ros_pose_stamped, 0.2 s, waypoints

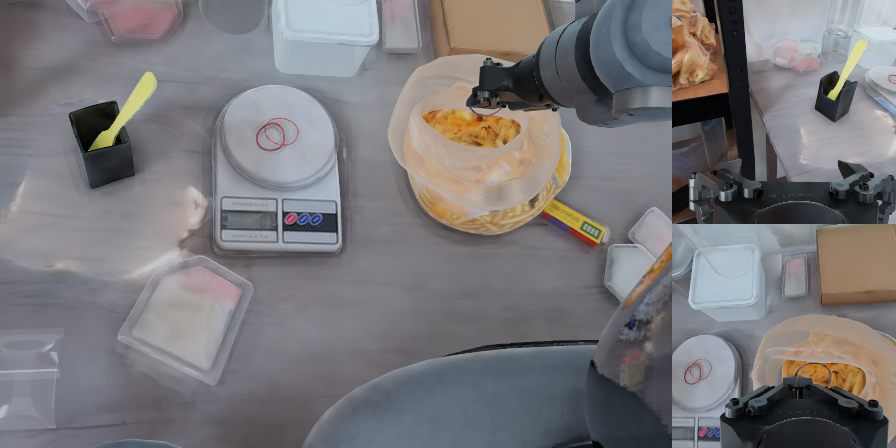R 460 -139 178, 39 9 -91, -3 -99 -11, 2. L 300 446 108, 75 -32 -58, -38 -93 2, 103. Camera 6 195 853, 40 -22 -89, -8 -98 20
right_pose: {position: {x: 0.4602, y: -0.1395, z: 0.1777}, orientation: {x: -0.978, y: 0.026, z: -0.199, w: 0.053}}
right_gripper: {position: 0.0021}
left_pose: {position: {x: 0.3002, y: 0.4456, z: 0.1081}, orientation: {x: 0.872, y: -0.165, z: 0.449, w: 0.098}}
left_gripper: {position: 0.1032}

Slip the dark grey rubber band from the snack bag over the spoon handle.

right_pose: {position: {x: 0.4590, y: -0.1383, z: 0.1796}, orientation: {x: -0.977, y: 0.025, z: -0.202, w: 0.055}}
right_gripper: {position: 0.0000}
